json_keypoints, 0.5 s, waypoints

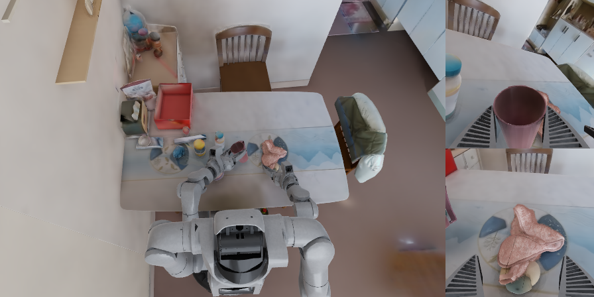R 419 -251 88, 77 10 -64, 13 -99 -1, 119. L 473 -48 161, 66 -57 -48, -37 -81 45, 74. Camera -122 44 1322, 47 -1 -88, -4 -100 -1
{"right": {"points": [327.1, -262.7, 164.1, 410.2, -181.4, 88.4, 427.7, -319.6, 87.3]}, "left": {"points": [393.7, 20.2, 218.5, 456.1, -86.3, 181.8, 490.5, -10.4, 139.3]}}

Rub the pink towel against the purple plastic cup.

{"right": {"points": [362.3, -259.1, 110.4, 445.5, -177.8, 34.4, 462.7, -316.7, 33.6]}, "left": {"points": [393.7, 20.3, 218.5, 463.5, -69.9, 172.6, 483.2, -26.5, 148.4]}}
